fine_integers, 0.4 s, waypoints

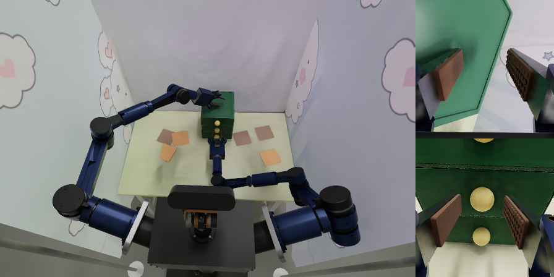R 561 -38 123, 97 1 -24, 1 -100 0, 45. L 686 -48 260, 38 -66 -64, 31 -56 77, 46. Camera -187 -29 1282, 52 3 -85, 4 -100 -1
56141,-3764,12330,-24628,-154,-19324,4549,68649,-4801,26017,22117,5770,2783,4559

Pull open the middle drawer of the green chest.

57113,-3763,12077,-24626,-60,-19311,4508,68631,-4803,25533,22116,5779,2782,4511
